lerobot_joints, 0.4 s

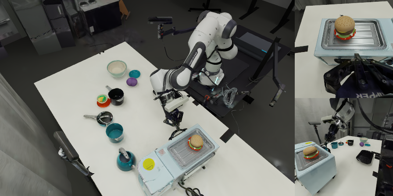R joints 8 20 -2 -104 54 124 74, 658 213 237, 11 69 -72, 99 -16 -1, 0. Camera 1163 501 1219, -42 -45 -79, -73 68 0
{"j1.pos": 8.2, "j2.pos": 20.0, "j3.pos": -2.2, "j4.pos": -103.9, "j5.pos": 53.9, "j6.pos": 123.7, "j7.pos": 73.9, "grip.pos": 0}

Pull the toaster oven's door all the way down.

{"j1.pos": 8.5, "j2.pos": 22.7, "j3.pos": -1.5, "j4.pos": -104.0, "j5.pos": 55.2, "j6.pos": 126.0, "j7.pos": 71.9, "grip.pos": 0}
